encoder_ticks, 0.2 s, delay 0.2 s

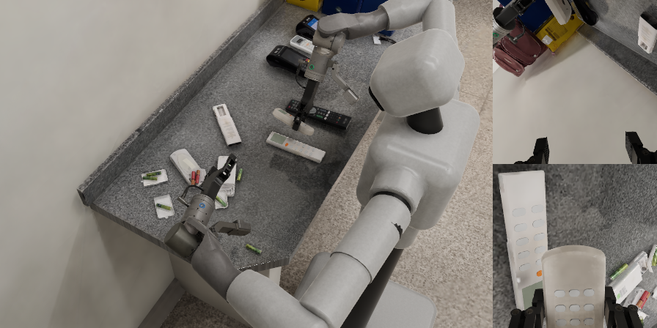R joints 114 71 -119 -118 -9 -44 38, 326 -127 101, 3 58 -81, -3 81 58, 49. L joints -79 81 92 -97 72 -36 52, 409 173 195, 19 -97 -15, 60 24 -77, 67. Camera -9 853 1169, 29 -56 -77, -89 -46 0
3350,2850,698,711,1949,1548,2475,49,1146,2969,3091,946,2869,1637,2641,67

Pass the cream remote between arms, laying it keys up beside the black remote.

3413,2751,656,732,2081,1571,2697,33,1146,2970,3091,945,2869,1637,2641,68
